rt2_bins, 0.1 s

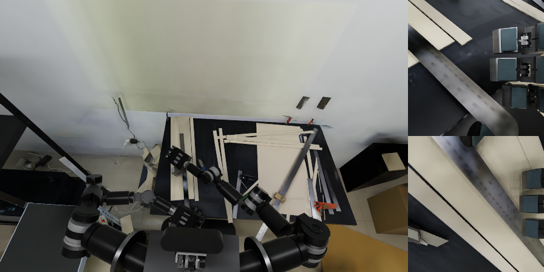R 503 143 26, 9 -36 -93, -97 -25 0, 74, tips -111 -53 139, -128 -135 134, -105 -158 138, -81 -177 131. L 179 54 10, 51 5 -86, 18 -98 5, 21, tips -113 67 130, -103 105 125, -69 111 123, -48 130 117. Camera -87 -24 1340, 54 1 -84, 5 -100 2

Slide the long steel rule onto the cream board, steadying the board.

0 128 128 128 128 128 128 92 128 128 128 128 128 128 128 128 128 128 128 128 130 128 130 128 128 128 211 128 128 128 128 128 128 128 128 128 128 128 128
